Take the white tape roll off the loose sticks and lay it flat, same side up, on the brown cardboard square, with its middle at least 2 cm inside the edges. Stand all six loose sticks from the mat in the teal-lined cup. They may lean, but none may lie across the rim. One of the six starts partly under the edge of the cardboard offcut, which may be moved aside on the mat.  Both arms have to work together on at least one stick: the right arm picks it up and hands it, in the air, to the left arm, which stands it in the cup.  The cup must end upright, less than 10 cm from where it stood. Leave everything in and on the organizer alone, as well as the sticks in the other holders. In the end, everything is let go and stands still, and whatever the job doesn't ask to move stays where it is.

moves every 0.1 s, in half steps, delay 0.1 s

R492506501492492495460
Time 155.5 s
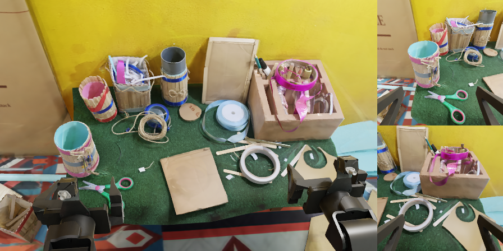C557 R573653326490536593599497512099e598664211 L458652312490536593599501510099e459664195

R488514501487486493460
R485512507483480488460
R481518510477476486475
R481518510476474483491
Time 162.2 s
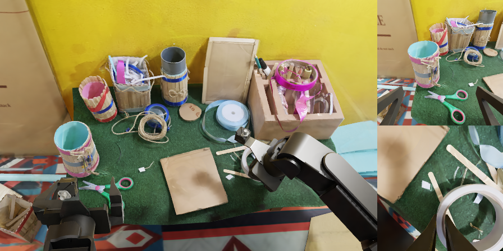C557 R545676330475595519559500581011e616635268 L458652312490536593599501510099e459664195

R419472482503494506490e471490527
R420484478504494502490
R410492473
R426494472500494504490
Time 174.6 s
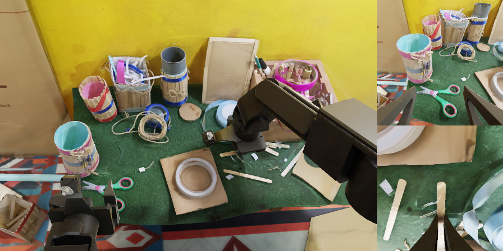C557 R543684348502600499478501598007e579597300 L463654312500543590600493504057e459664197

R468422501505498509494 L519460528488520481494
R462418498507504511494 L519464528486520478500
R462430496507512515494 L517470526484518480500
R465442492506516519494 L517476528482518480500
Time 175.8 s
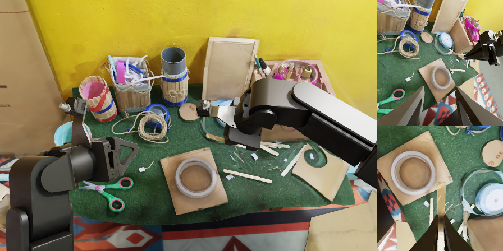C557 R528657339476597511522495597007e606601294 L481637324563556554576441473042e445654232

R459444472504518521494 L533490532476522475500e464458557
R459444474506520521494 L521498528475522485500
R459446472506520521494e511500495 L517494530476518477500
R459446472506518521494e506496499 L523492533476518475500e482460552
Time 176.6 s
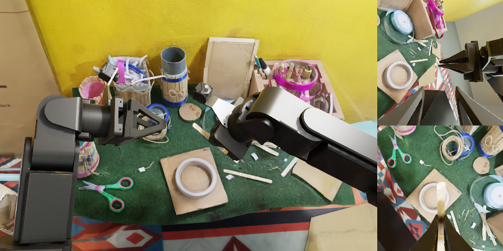C557 R519643331461589523551500586007e610604291 L494630331590540518543414473042e441642250

R488486501e497480508 L556528520490504497500e498480524
R488484503e497476510 L555524516492502497500e488476521
R490480503506496501494 L531524511495502506500
R493478507506498503494 L507524513496496504500
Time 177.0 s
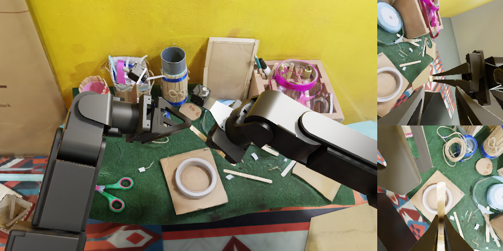C557 R517642330460589523550500586007e610604291 L506633333592537514539412474042e442639254

R493486505 L507520513
R498492504 L513520509e477476512
R498494502 L513520509e470472513
R498496502e501482506 L503524506495502508500
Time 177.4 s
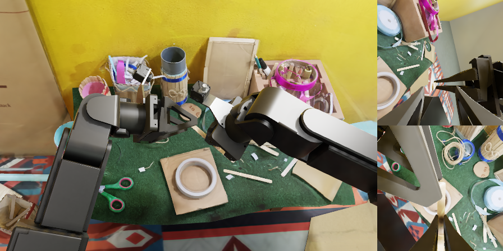C557 R517641331459588524550500587007e610603292 L510634334592536514538411475042e441638255

Re501482506 L495518514498496504500
L503514514
R504504500 L503514510e485480510
R500504498 L497514508e481480510
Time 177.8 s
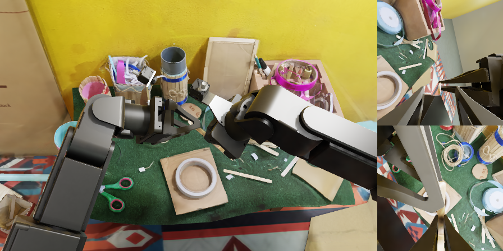C557 R516640331459588525550499587007e610600292 L512635335592536515538411475042e439636256

L489514505495500506500
R500504498 L483510512498496504500
L487508513
L487508513
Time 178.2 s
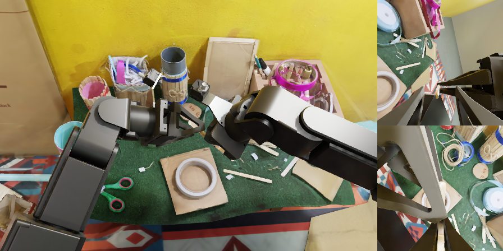C557 R516640331459588524550499587007e610600292 L512636334592537513540412476042e438635256

L491506509
L493502505
L496502502
hold
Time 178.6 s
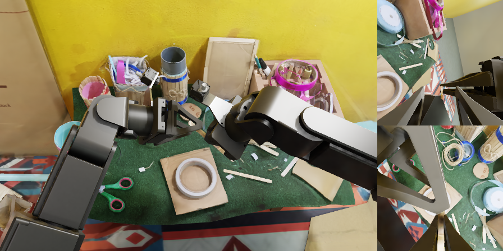C557 R516640331459588524550499587007e610600292 L511637335591538514540412476042e438634257

hold
hold
hold
hold
L500500500500500500460
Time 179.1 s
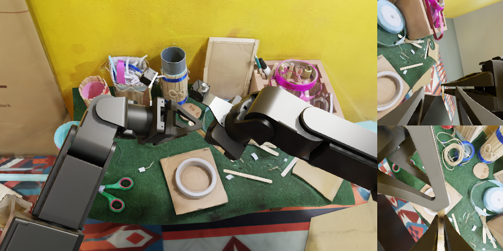C557 R516640331459588524550499587007e610600292 L511637335591538514541412477042e437634257

L500500500500500500460
L502500500500500500472
L500500500498500500493
hold
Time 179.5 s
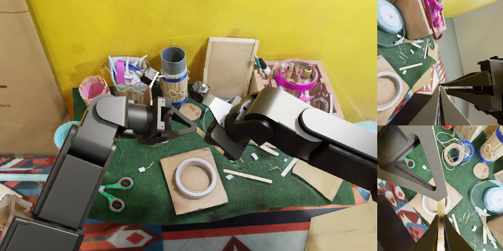C557 R516641331459588524550499587007e610600292 L511637335591538514540412476001e437634257

hold
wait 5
R500500500500500500519
R500500500500500500519
R500500500500500500516
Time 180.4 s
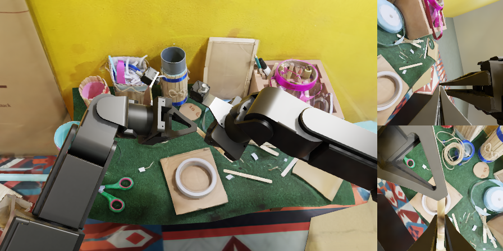C557 R517641331460588524550499587023e610600292 L511637335591538514541412477000e438634257

hold
hold
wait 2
R513480493 L477488510
R525462489 L452476521
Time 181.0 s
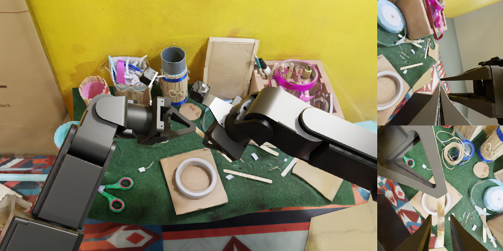C557 R517641330460589523550500587024e611600292 L510637335591539513541412477000e436633257

R523464490 L451474525
R535492496505494509500 L447476523509494511500e457458508
R547524491505488513500 L451486507512496521500e450454501
R557536494499496508500 L456490501510500523500
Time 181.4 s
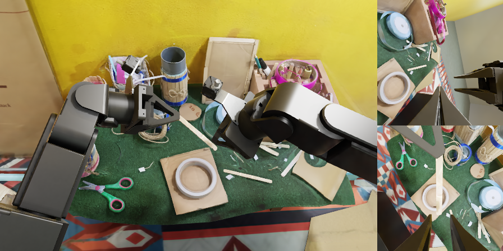C557 R523636329453585525545498589024e618598289 L499634339588544517547415477000e431628258

R557550496497498506500 L460480498512500521500
R545548495503490510500 L462478496516502524500
R549556497501492508500 L467472491518504522500
R568564505499498506500 L457464491520502524500e451450491
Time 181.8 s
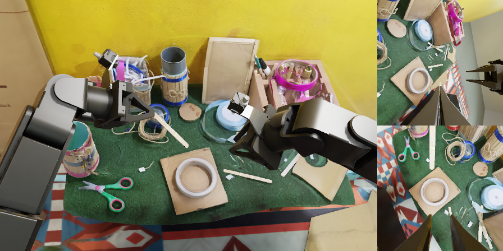C557 R530642327446581523539500592024e627600283 L488635342581554523559423476000e424622257

R567564509501498508500 L457462489519504526500e449446491
R562562504501496506500 L465464486517506526500
R564564505499496506500 L469466491517506526500
R564562505501494508500 L471472489517506526500
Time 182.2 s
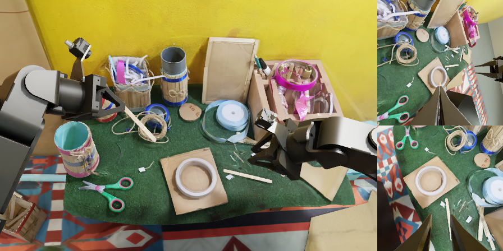C557 R542652327437575521532500595024e636602276 L473632343568567531574438473000e415613254

R564564505502498504500 L471468489518506524500
R568568505500498504500 L465466488517506526500e465458484
R562566500501494508500 L465468492517506528500e467454485
R564566505501496506500 L469470493517506526500
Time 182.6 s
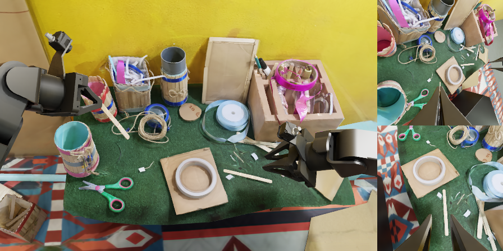C557 R550659328431570519526499597024e639603272 L463631343556574536583452471000e410608252

R556568504498498502500 L471472491518504524500
R542560504498500502500 L475476489516506524500
R526552503498500502500e495528491 L481474490514508522500
R518544498e495526493 L495474493512506515500
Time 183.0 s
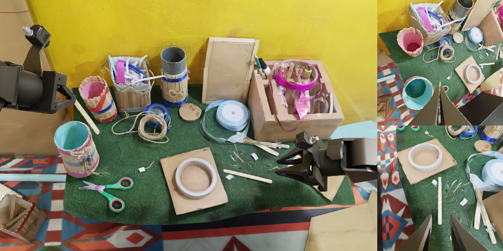C557 R560669328428567517522498598024e641605270 L449628344541580544591470471000e405602249

R506540501 L505478490511508513500
R492534501 L509480489509510513500e488476495
R488534497 L509478491509508511500e488474495
R491534493 L509476491509508509500
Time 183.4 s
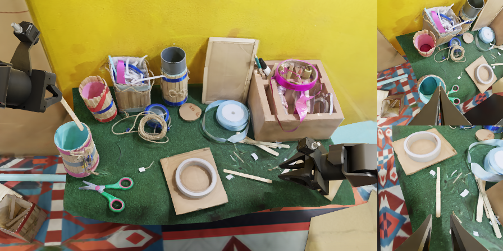C557 R561673330428566518523499597024e640607269 L444627344534581548593478471000e403599247

R495534491 L515482490507510509500
R494532495 L519486490505510509500
R493532493 L517482492507508509500
R493532493 L515480493509508509500
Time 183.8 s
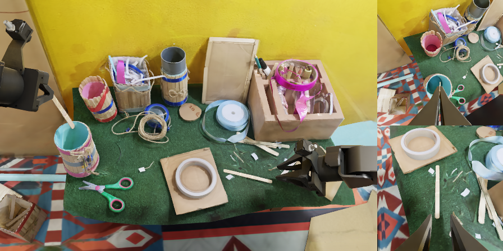C557 R561676330428566519524498597024e639608270 L441627344530582549594482472000e402597246

R495526491 L521482492508510505500
R495522491 L527484491506510503500
R495518491 L531486491504510502500
R495518491 L531486491504510502500
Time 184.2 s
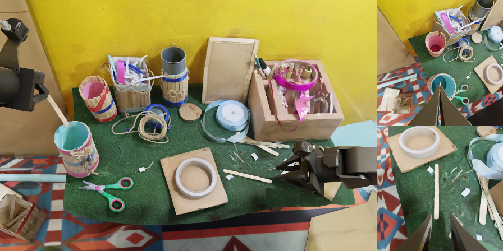C557 R561677330427566519524498597024e638609270 L440626344529582550594484471000e402596246

R495518491 L531484491504510502500
R493518491 L531484493504510502500
R495512493 L525488495504508502500
R496506498 L515494495
L508500497
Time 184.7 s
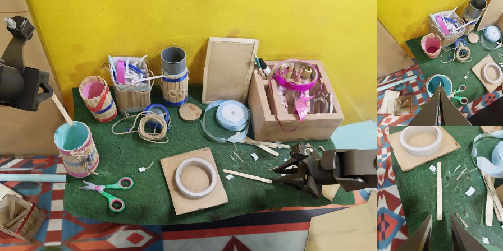C557 R560679329428567518523499597024e637610270 L443624343530581551594486468000e402596246

L504500498
hold
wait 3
R502502498502498500500 L500530498
R500504496 L503560494
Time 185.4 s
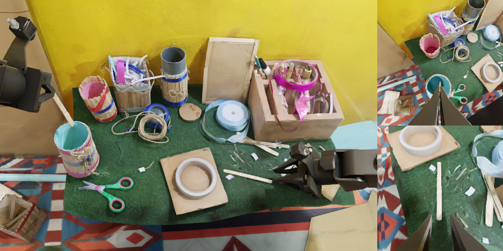C557 R560679329428567518523498597025e637610270 L444624344530580552593487467000e402597246

R503506494500498500500 L501582488
R490510497 L500602482492500499500
R482514502 L495594485494498499500
R474516501 L489586489494496499500
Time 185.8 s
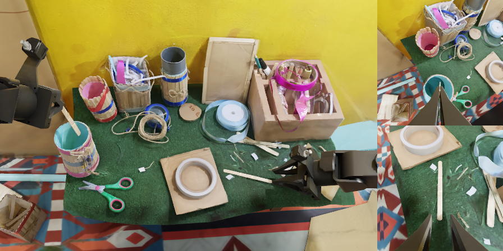C557 R560680329427566517522499598025e637611270 L445635342530580552593488465000e402600244

R482512500 L487566491492496499500
R498514500 L483560492492494499500
R506514501 L478558498494492497500e507528493
R504514498 L479566494492492499500e507530493
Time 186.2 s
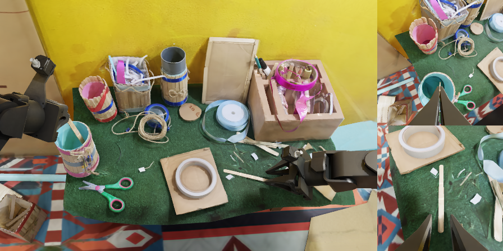C557 R557682330427566517522499598025e634612272 L447644340531580551592489463000e402603243

R500512496 L478562498492492497500
R498510496 L474546503494490497500
R500510496 L468544503494488499500
R500508496 L470550499494490499500
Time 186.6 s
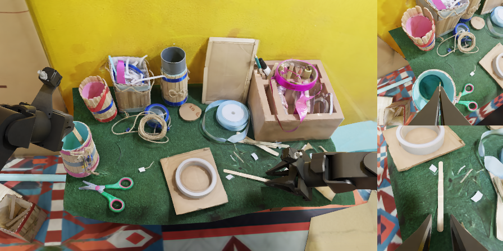C557 R557684330427566517522499598025e634613272 L447648339531580551592488462000e403606242

R500508498 L472548499492492499500
R500508498 L472548499492490499500
R500508498 L472546501492490499500
R500506496 L474542499492492499500
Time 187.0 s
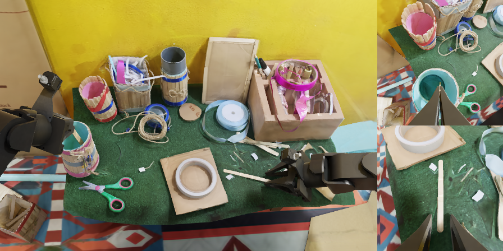C557 R557684330427566517522499598025e633613272 L447651339532580552592488463000e403607242

R500504496 L472536501492490499500
R500504496 L472532501494490499500
R500504496 L474532501494492499500
R500504496 L474532501494492499500
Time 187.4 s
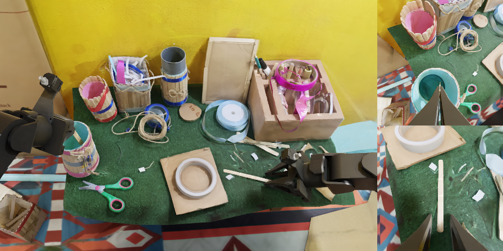C557 R557685330427566517522499598025e633613272 L447651339532580552592488463000e403607242

R500504496 L472532501492490499500
R500504496 L478526500494492499500
R500504496 L490512501
R500504496 L496506500
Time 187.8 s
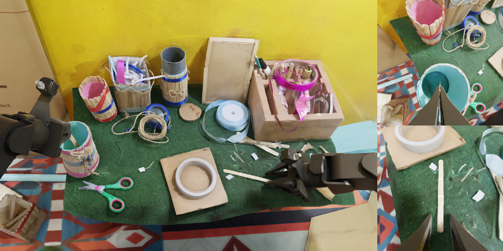C557 R557685330427566517522499598025e633613272 L444655339530581550593487466000e404608242

R500502496
R500502498
R500502498
hold
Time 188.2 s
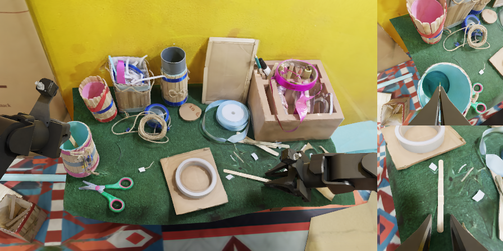C557 R557685330427566517522499598025e633613272 L444656339530581550593486466000e404608242

R500504498498500500476 L500500500500500500522
R502504498498500500476 L500500500500500500522
R504502502500502500488 L500500500500500500517
R504502504500502500494
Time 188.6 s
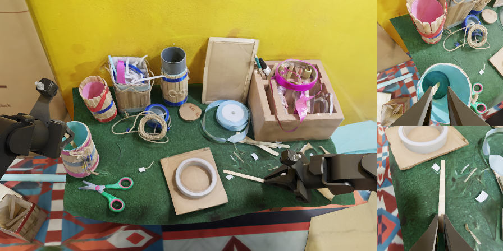C557 R556685329426566516521499598007e633613272 L444656339530581550593486467022e404608242

R504502502500502500494
R504502502500500500494
R504502502
R504502502
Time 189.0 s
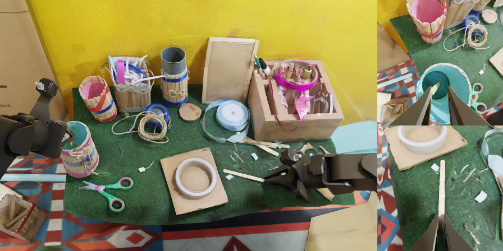C557 R556685329426565516521499598007e633613272 L444656339530581550593486467022e404608242

R504502502
R504502502
R504502502
R504502502
R504502502
R504502502
R504502502
R506482503 L502474500500500500520
R506464501 L500448500500500500520
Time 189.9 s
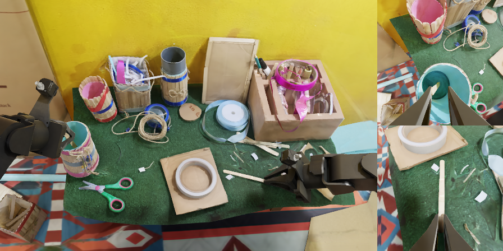C557 R556685329426566516521499598007e633613272 L444656339529582550593486467026e404608242

R506446499 L510418503504502500512
R510434501 L521392508508504499500
R498420504506500505494 L546390505507510489500
R481408504507502507494 L562410498504512478500
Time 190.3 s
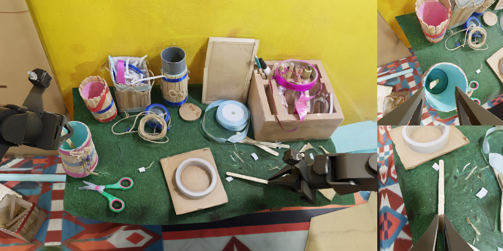C557 R558680327429569515522502597007e636611270 L444646339531583546594481471041e403606243

R463412504512504517494 L577438494497514472500
R461424504514508524494 L587450491493514467500
R454436497511512525494 L599454496496514465500
R447442486509512525494 L595458494493512467500e528530521
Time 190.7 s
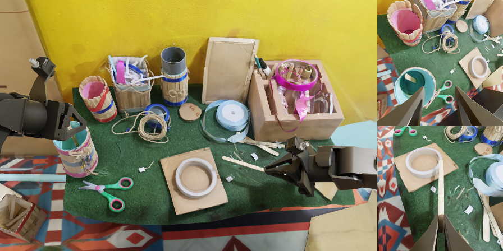C557 R552669329424561524529498596007e639610268 L454641338548578539587461469041e405607245

R437436483509508525494 L583464491491510467500e526530519
R433428487511508527494 L588470487490510463500
R433428491511510527494e490538483 L582482484487510467500
R423430484509508529494e481546486 L582478486489510467500
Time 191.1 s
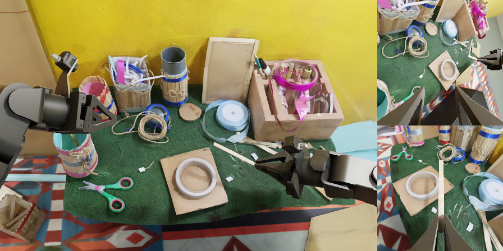C557 R543660329420547538541497591007e639616265 L472635336571565529571436470041e411613249

R421430484511508529494 L578478488487510467500
R429428487513508528494 L574482488485508466500
R439432490512506523494 L565488493485506466500
R441440488510506521494 L557494496485506466500
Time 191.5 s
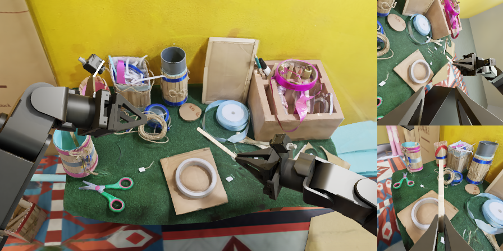C557 R532652328418533546549499587007e635623263 L486632334584550519554420472041e416618252

R463454490508502515494 L558504502490502479500
R481468490505496509494 L560514504495500489500e528514519
R498478498 L560512502
R502480502 L538510498
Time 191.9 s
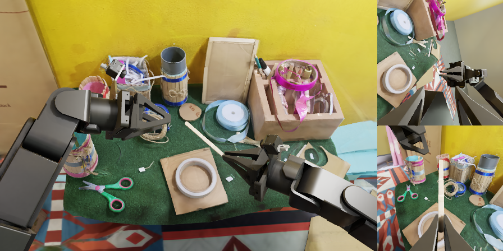C557 R525648326417526548550500586007e631626263 L497632334591539516542412476041e422623255

R502480502 L532504503
R502480502 L525508507
R500482502 L530510505
R500488500 L526508503
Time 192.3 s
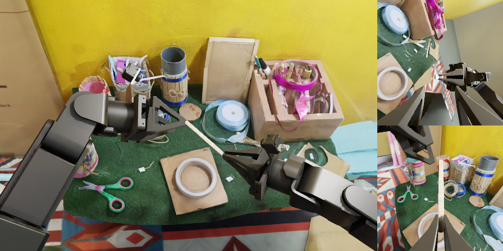C557 R525647326416526548550500587007e632626263 L504634334591538515541412476041e426624257

R502492502 L518506504
R502494502 L514508505
R502496502 L514508503
R502496502 L516506502
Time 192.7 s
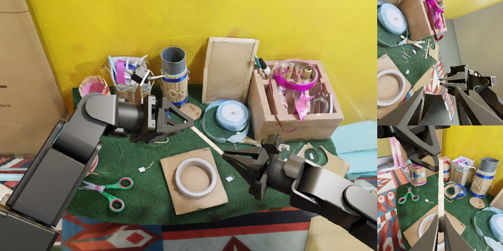C557 R525646326416525548550500587007e632626263 L508636335591538515541412477041e428625258

R502496502 L516506502
R502498502 L512506503
L506504501
hold
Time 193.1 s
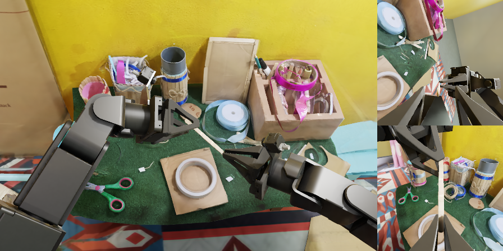C557 R525645326416525548550500587007e632626263 L510637335591538515540412476041e429625259

hold
hold
L500500502500500502460
L500500500500500500460
L498498502500500500473
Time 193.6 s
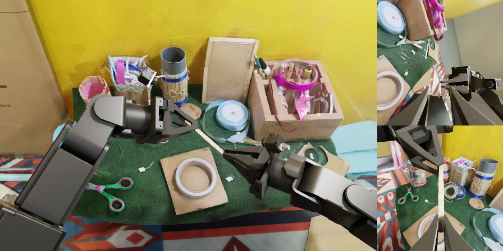C557 R525645326416525548550500587007e632626263 L510637335591538515541412477017e430626259

L498498502500500500494
hold
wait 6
R500500500500500500517
R500500500500500500517
